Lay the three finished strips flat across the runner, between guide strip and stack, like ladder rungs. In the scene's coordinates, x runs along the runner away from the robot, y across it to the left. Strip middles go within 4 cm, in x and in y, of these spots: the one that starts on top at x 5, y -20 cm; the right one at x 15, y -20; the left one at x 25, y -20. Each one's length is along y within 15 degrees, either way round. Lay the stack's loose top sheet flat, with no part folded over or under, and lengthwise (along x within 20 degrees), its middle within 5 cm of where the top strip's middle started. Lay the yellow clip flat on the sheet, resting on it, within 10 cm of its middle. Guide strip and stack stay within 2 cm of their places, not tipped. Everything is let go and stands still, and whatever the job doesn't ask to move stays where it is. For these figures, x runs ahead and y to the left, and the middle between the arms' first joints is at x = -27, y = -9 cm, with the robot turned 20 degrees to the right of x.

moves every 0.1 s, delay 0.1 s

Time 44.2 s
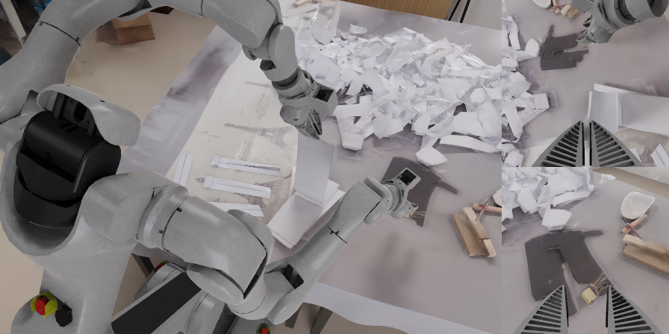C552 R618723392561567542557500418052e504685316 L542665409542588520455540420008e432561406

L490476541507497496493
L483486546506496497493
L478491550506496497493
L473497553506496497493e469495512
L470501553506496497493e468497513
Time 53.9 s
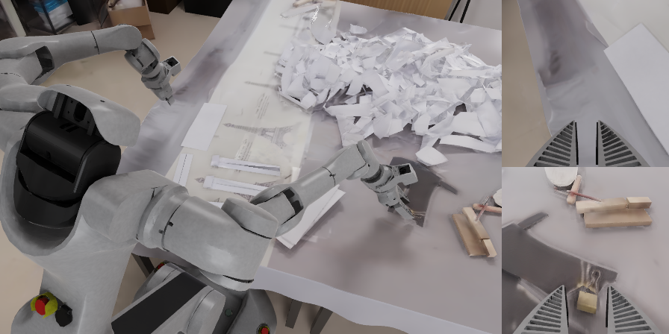C552 R630746397567574494493499400052e506661354 L416720505496588547572535440025e359610424

R501507499
R500506499
R500504499
R500504499
R500504499
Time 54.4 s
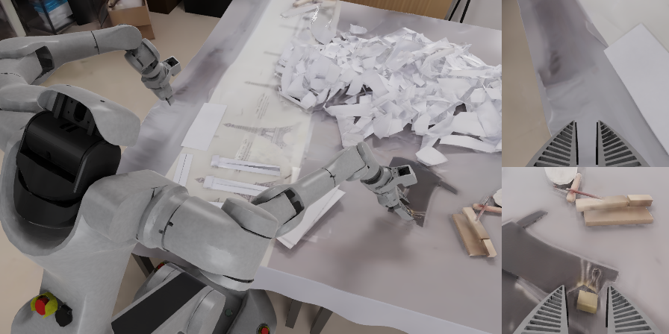C552 R630748397567574494493499400052e506661354 L416720505496588547572535440025e359610424

R500505499
R500504499
R500504499
R501504499
R501504499
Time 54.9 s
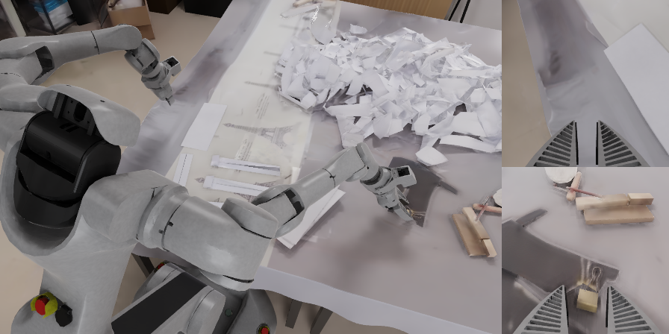C552 R630748397567574494493499400052e507662354 L416720505496588547572535440025e359610424

R500503499
R500504499
R500504499
R500505499
R499505499
